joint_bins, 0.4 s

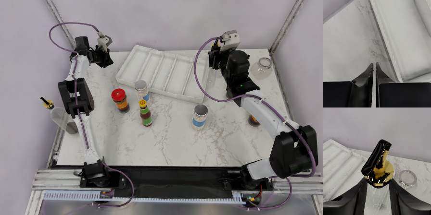R joints 18 82 63 15 6 0, 456 -167 305, 97 22 -7, 23 -97 1, 28. L joints 11 141 125 -33 39 35, 607 338 91, 63 -52 -58, -63 -78 1, 0. Camera -174 0 949, 49 6 -87, 2 -100 -5

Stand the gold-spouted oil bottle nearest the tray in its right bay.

135 170 171 127 137 127 0 128 128 128 128 128 128 0
